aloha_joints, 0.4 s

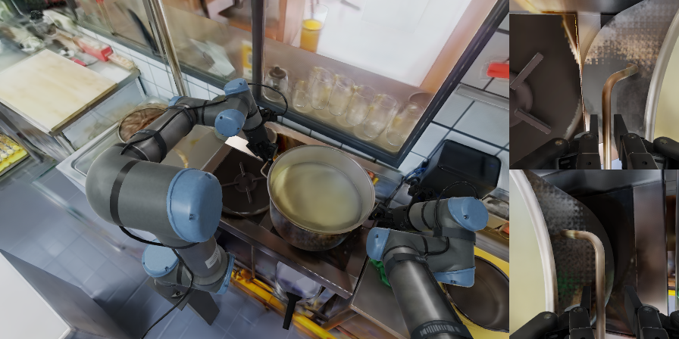R joints -71 -84 -128 -39 109 26, 454 -192 186, 18 41 -89, -2 -91 -42, 32. L joints -71 -89 -113 -78 67 22, 470 221 201, 0 -42 -91, -2 -91 42, 16. Camera -88 -62 1006, 50 31 -81, 53 -85 0
[-1.232, -1.549, -1.966, -1.355, 1.167, 0.385, 0.18, -1.232, -1.472, -2.229, -0.676, 1.908, 0.446, 0.36]

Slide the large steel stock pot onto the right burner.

[-1.237, -1.551, -1.967, -1.350, 1.168, 0.379, 0.18, -1.239, -1.469, -2.229, -0.679, 1.910, 0.438, 0.36]
